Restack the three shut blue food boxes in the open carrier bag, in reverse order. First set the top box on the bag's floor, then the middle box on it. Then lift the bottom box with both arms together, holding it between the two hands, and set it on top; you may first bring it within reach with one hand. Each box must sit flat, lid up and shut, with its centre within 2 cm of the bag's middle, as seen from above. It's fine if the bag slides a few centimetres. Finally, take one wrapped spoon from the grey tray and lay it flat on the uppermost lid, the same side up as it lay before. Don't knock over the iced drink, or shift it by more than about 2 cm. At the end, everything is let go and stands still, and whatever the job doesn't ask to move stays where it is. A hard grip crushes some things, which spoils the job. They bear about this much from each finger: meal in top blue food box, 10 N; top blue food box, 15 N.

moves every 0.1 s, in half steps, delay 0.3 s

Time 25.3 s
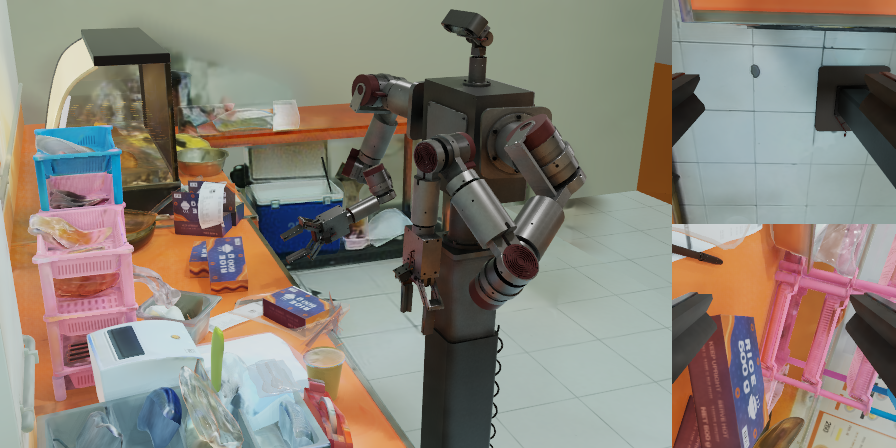C520 R460696739415529455485407468071e533673842 L537677585497600502467497594083e576632555

R430546567516516501500
R438540553513512500500
R448532522506506500500
R457526502
R477512494
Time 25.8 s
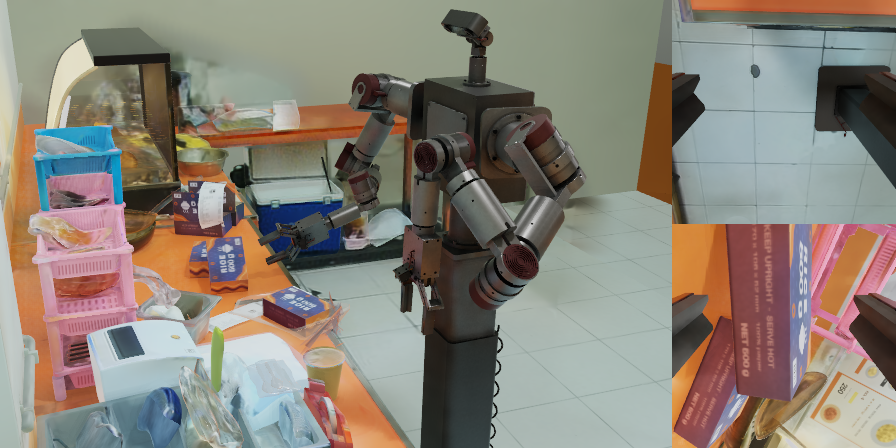C520 R442708759409534474480413455074e527671845 L537677585497600502467497594083e576632555

R492502497
hold
hold
hold
R483502494499500502500
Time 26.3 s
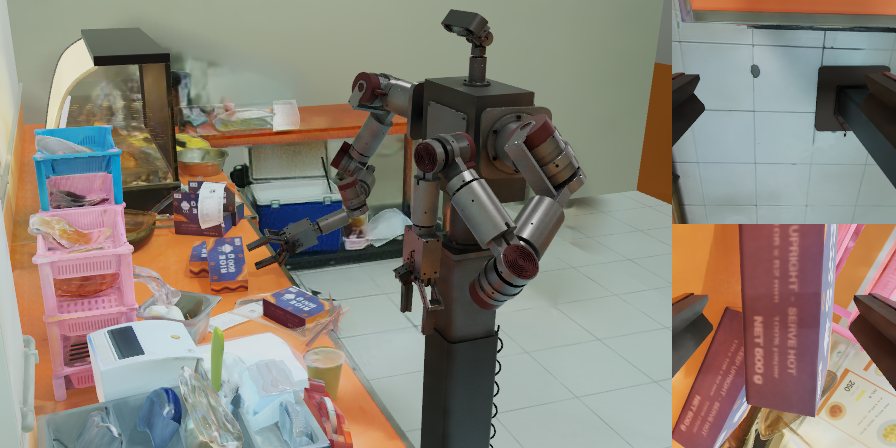C520 R435712761409534477480414454074e523671844 L537677585497600502467497594083e576632555

R463504490
R454506486499500504500
R452508486
R458506486498498506500
R462506487497496508500
R480500491499494510500
R494490494499494515500
